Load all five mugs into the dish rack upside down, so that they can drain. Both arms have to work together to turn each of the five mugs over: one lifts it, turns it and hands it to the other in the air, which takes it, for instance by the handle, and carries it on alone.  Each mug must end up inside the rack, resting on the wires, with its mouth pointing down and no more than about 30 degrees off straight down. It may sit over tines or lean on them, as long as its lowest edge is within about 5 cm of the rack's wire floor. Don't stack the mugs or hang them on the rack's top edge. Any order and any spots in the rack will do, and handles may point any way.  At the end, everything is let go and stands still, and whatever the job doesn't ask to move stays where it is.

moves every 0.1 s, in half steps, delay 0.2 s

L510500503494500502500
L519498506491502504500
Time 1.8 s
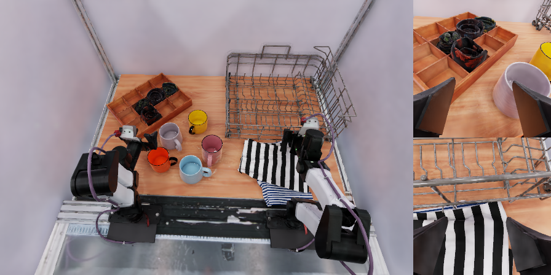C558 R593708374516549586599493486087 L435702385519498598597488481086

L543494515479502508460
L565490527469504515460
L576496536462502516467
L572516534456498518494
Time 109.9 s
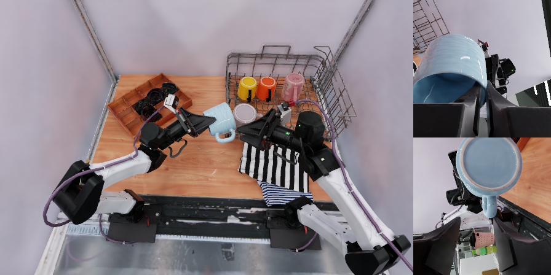C558 R525650348418519554526596505049 L506645360582465545483409462006

L497488500
L498494501
hold
hold
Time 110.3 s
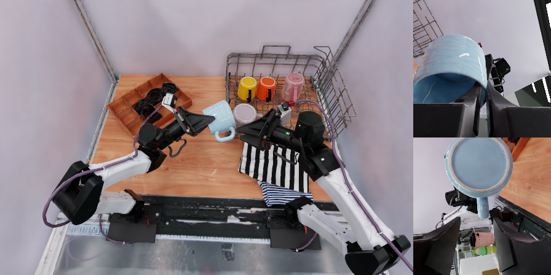C558 R525650348418519554526596505049 L505643359581462544481411459006

L501500504
hold
L501500504
hold
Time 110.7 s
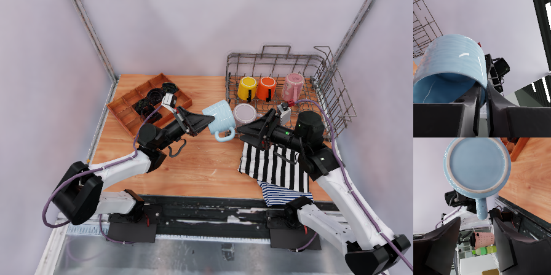C558 R525650348418520554526596505049 L505643359581462544481411459006

L502502503
L502504503
L501506502
L501504502
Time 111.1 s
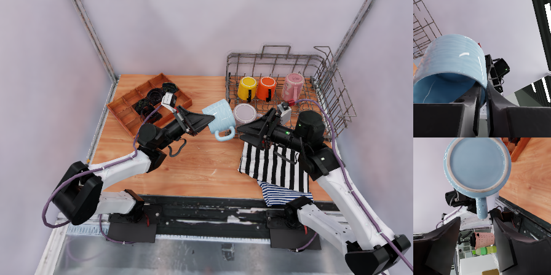C558 R525650348418519554526596505049 L505642359581461544480411459006

hold
hold
hold
hold
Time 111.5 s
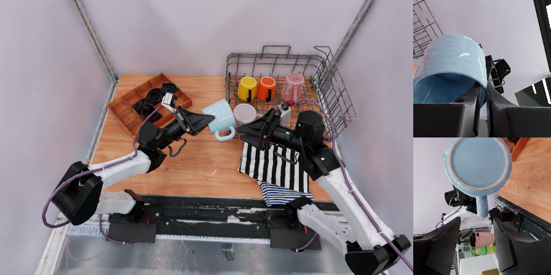C558 R525650348418520554527596505049 L505643360581463545481410460006

hold
R494504502502500503500
R486506505504500505500
R469514515507500510500
R458522524510500513500
R461524524507500512500
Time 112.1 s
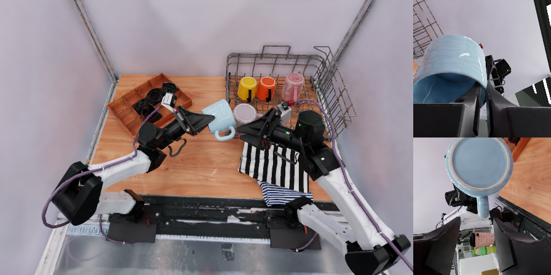C558 R524650348418518554525596507049 L505643360581463545481411459006

R466512528507502512500
R472496526510504513500
R469494523510504513500
R471502519506502511500
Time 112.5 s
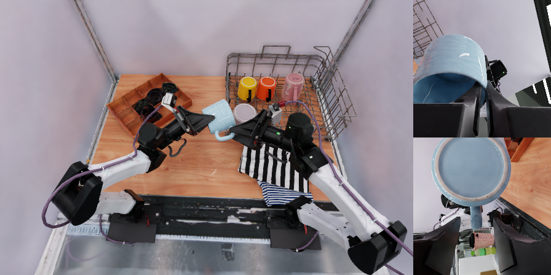C558 R519653352416514553522597509049 L505643360581463545481411459006

R481504511504504509500
R484504512503504508500
R484504509502504506500
R481506511502502506500
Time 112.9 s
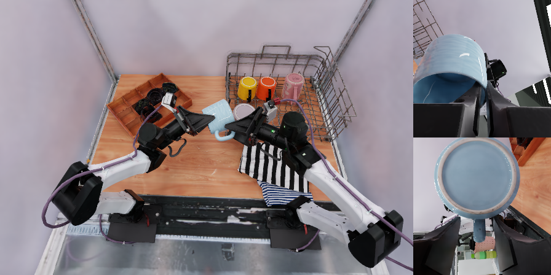C558 R516653354416511553520597512049 L505643360581463545481411459006

R483508510
R486506508
R488502507
R491502504
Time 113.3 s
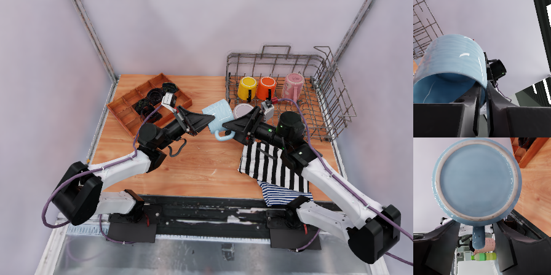C558 R514654355416510553519597512049 L505643360581462545481411459006

R492502503
R494500502501504504460
R494500502501504504460
R495500504501504504464 L502502496
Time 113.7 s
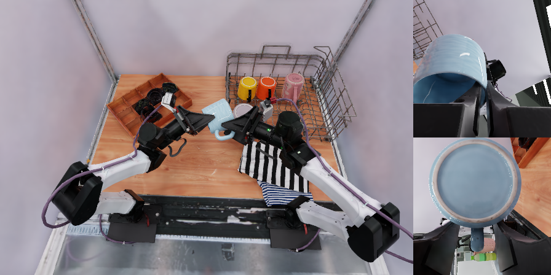C558 R513654355415510552519597512037 L505643361580462547482411459006

R495500504501504504485 L504504492
R497500502501504504485 L505506494498506501495
R497500502500502503485 L506504491498506501495
L506504491498506501495
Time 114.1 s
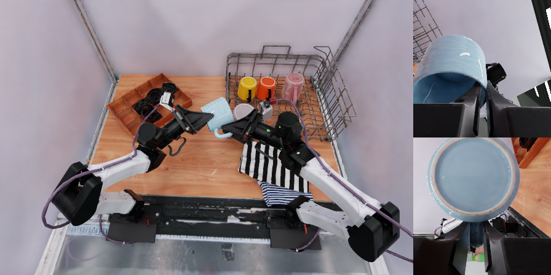C558 R513654355416509554518598512016 L504642361579462548483411458006

L507504490498506501495
L506504491498506501495
L506504491498506501495
L506504491498506501495
L506504491498506501495
L506504491498506501495
L506504491498506501495
L506504491498506501495
L506504491498506501495
L506504491498506501495
L506504491498506501495
L506504491498506501495
L506504491498506501537
L506504491498506501537
L505506494500504503531
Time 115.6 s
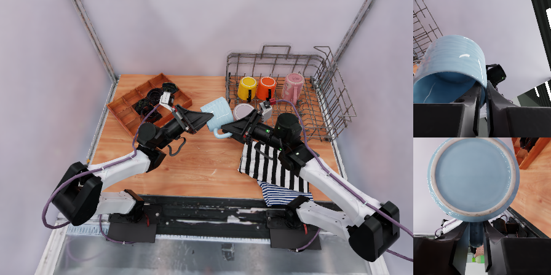C558 R512654355416509554517598511016 L504642361579461547482411458010

R506490501 L502520509496498505500
R504488499 L502520509496498505500
R504488499 L502520509496498505500
R503488498 L502520509496498505500
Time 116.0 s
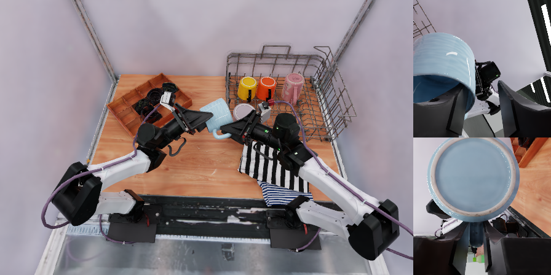C558 R512656355416510554518598510016 L504640359580459544479412457043

R507488500 L491522504496498505500
R513488500 L478524501496498505500
R532486509507500500490 L451528491496498505500
R550486518507500500490 L427532485495496504500
R571492532514498489490 L422530485494494502500
R578498535521492482490 L430524487494496499500
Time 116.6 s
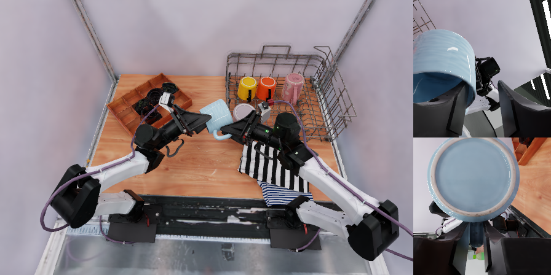C558 R514656356415510552518598510016 L500642357581461543480412457043

R576504529530480473490 L449528495491496502500
R563498518535466469490 L461546514485494506500
R541486502534464475490 L474550522480492507500
R542488499535462474490 L480548527481492504500
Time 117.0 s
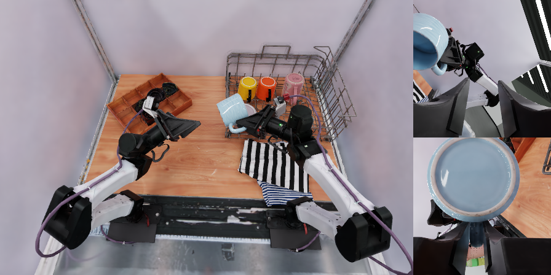C558 R529661366420518557530595513016 L490639351581456538477415452043

R546492498535460474490 L484544529481490504500
R543494501532462476490 L487544532481488504500
R552500509531464475490 L488540534481486504500
R552506506530462473490 L491540534481486501500
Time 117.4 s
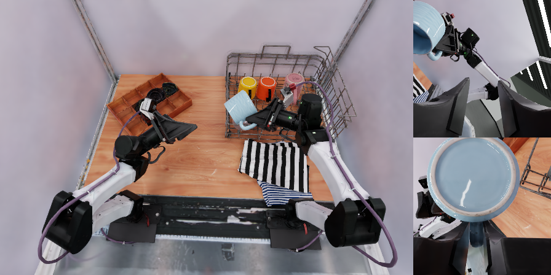C558 R538662372418523552541587528016 L489640349583457536476415453043

R543500498526462478490 L491540539480486503500
R550502500526462478490 L491542542480484503500
R550506498526460478490 L491540542480484503500
R541498492524462485490 L493534538482486503500
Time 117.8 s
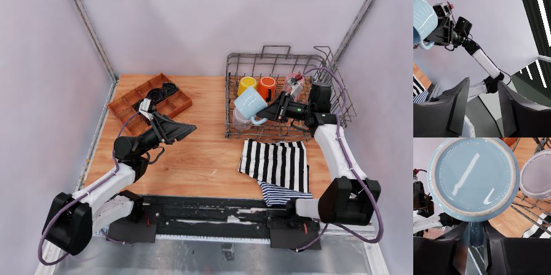C558 R548665379419531549553575540016 L488641349583457536476415453043

R544500495524462485490 L495524531486488501500
R544500492522462486490 L497512520491492502500
R533490491520464493490 L498508511496494501500
R538492494521466492490 L499504506
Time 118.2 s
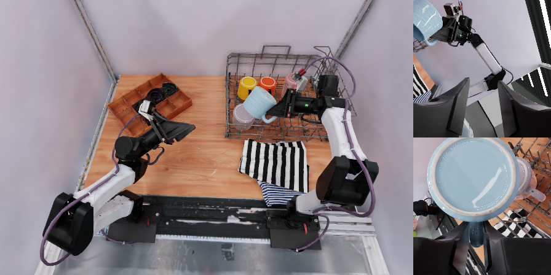C558 R559669384420541544560559554016 L487644352581460543479412458043

R540494493520466490490
R530488493516470495490
R538492501517472493490 L500498497
R543498501516472491490 L500498497
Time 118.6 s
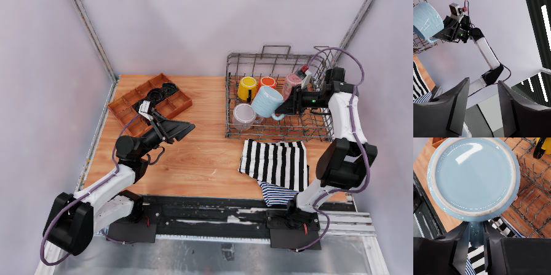C558 R568671390421547540560543568016 L487645354580461545480411459043

R533492498512476493490 L500498497
R536494501514476492490 L500496497
R529496496512478493490 L500498497
R525490497512478496490 L502496496
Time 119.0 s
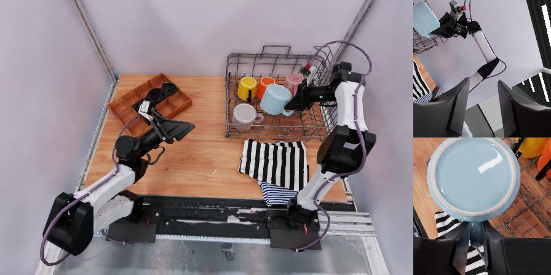C558 R578675395425554538558526577016 L487645354580461545480411459043

R519492496510480497490 L500496497
R513492490509482498490 L502496496
R505490486506484501490 L502496496
R498488484504486505490 L500496497
